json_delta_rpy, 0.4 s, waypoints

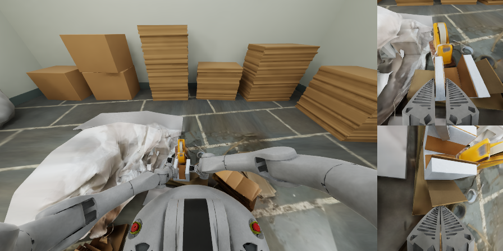R 506 -70 128, 37 -1 -93, 92 -10 37, 0. L 536 136 144, 60 -10 -79, -15 -99 1, 32. Base. Camera 44 25 976, 78 0 -63, 0 -100 0

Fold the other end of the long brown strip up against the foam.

{"right": {"position": {"x": -1.5, "y": 4.5, "z": 3.8}, "rotation": {"roll": 0.6, "pitch": 0.5, "yaw": 0.0}}, "left": {"position": {"x": 0.1, "y": 0.2, "z": 0.0}, "grip": 0.22}, "base": {"forward": -0.1, "left": -0.2, "turn_left": 0.0}}
